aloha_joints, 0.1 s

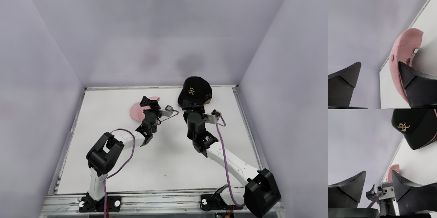R joints 33 77 54 11 42 80, 407 -144 278, 97 -16 -17, -21 -29 -93, 60. L joints -39 118 68 48 -35 67, 502 65 184, 100 -7 -3, -5 -37 -93, 83. Camera -92 -18 985, 56 0 -83, -2 -100 -1
[-0.675, 2.055, 1.186, 0.838, -0.607, 1.174, 0.94, 0.576, 1.343, 0.939, 0.184, 0.727, 1.395, 0.67]

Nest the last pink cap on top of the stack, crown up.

[-0.541, 1.918, 1.126, 0.561, -0.347, 0.805, 0.86, 0.576, 1.343, 0.939, 0.184, 0.727, 1.395, 0.67]
